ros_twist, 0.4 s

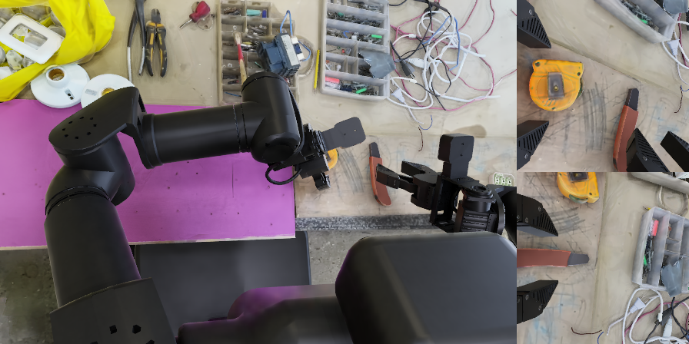R 258 -308 93, 43 3 -90, 9 -100 1, 60. L 292 -146 41, 12 -48 -87, -96 -26 1, 91. Camera 149 199 853, 13 -24 -96, -4 -97 24

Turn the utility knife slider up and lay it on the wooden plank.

right_twist: {linear: {x: 0.026, y: 0.000, z: -0.063}, angular: {x: 0.01, y: 0.00, z: 0.02}}
right_gripper: {position: 0.060}
left_twist: {linear: {x: -0.008, y: 0.039, z: 0.072}, angular: {x: 0.00, y: 0.00, z: 0.00}}
left_gripper: {position: 0.092}
